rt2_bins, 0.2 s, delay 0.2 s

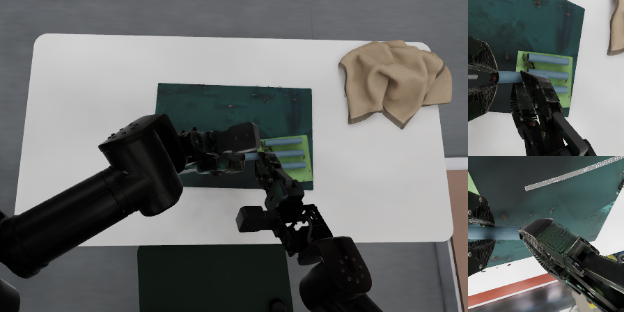R 428 -154 85, 78 21 -59, 63 -29 72, 17. L 429 -101 111, 3 -51 -86, -100 -5 0, 16. Camera 308 -34 850, 17 -7 -98, -10 -99 5

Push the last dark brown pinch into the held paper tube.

0 128 128 128 128 128 128 226 128 132 130 128 128 128 196
